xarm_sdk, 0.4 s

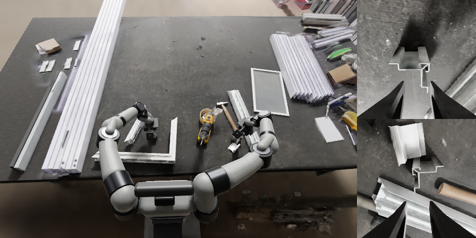R 409 -464 117, 0 -2 -100, 80 59 -1, 27. L 469 109 77, -1 1 -100, -8 100 1, 31. Camera -131 -32 1194, 52 -3 -85, -4 -100 1
right.set_servo_cartesian([409.5, -463.8, 117.5, -179.3, 0.6, 126.5])
right.set_gripper_position(257)
left.set_servo_cartesian([468.6, 109.4, 77.3, 179.6, -0.3, -175.5])
left.set_gripper_position(289)

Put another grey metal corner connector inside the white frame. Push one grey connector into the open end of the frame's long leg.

right.set_servo_cartesian([408.5, -464.5, 94.5, -179.7, 0.0, 127.9])
right.set_gripper_position(261)
left.set_servo_cartesian([468.5, 109.4, 77.2, 179.6, -0.4, -175.5])
left.set_gripper_position(291)
